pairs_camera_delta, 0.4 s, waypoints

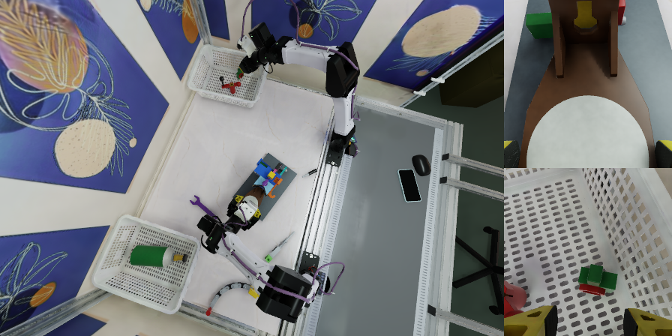R -34 -490 855, -57 -23 79, 57 -80 18, 34. L -11 153 758, 48 -49 72, 78 62 -9, 73. Camera 847, -1 -23 -97

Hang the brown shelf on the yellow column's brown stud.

R: grip=-1 | L: position x=+2 y=+0 z=-1 rotation rx=-0.3 ry=+1.1 rz=+0.0 grip=-41
